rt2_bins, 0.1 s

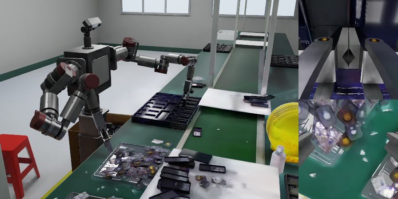R 318 -476 93, 32 -2 -95, 60 -77 22, 83. L 453 497 -3, -15 0 -99, 0 -100 0, 1. Camera 937 -1617 820, -32 88 -34, 94 34 0

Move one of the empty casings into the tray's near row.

0 128 128 128 128 128 128 0 128 128 133 128 128 128 255
